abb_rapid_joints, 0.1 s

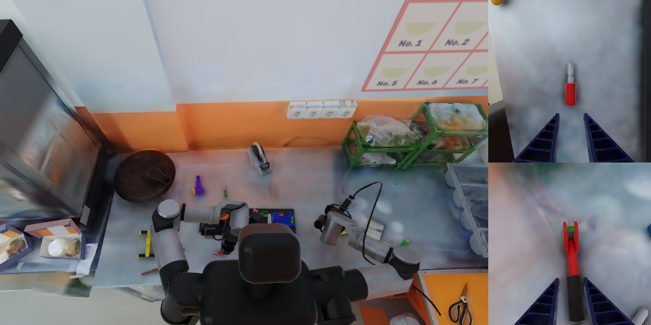R joints -20 -80 40 -124 -18 76 14, 380 -448 59, 55 -47 -69, -66 -75 -1, 29. L joints -82 40 -79 -114 86 96 -86, 231 113 59, -13 31 -94, 98 -12 -18, 29. Camera -100 49 1320, 53 -3 -85, -5 -100 1
T_ROB_R: MoveAbsJ [-20.0,-79.7,39.8,-124.3,-17.8,75.7,14.5], vmax, fine, tool0;
T_ROB_R: g_MoveTo 29.0;
T_ROB_L: MoveAbsJ [-82.4,40.4,-79.1,-114.3,85.8,96.0,-86.3], vmax, fine, tool0;
T_ROB_L: g_MoveTo 28.9;

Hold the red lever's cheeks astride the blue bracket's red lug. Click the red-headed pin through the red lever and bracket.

T_ROB_R: MoveAbsJ [-18.9,-79.4,41.3,-123.5,-14.1,74.7,14.2], vmax, fine, tool0;
T_ROB_R: g_MoveTo 28.8;
T_ROB_L: MoveAbsJ [-82.8,40.7,-79.5,-114.4,86.2,95.5,-86.3], vmax, fine, tool0;
T_ROB_L: g_MoveTo 28.6;
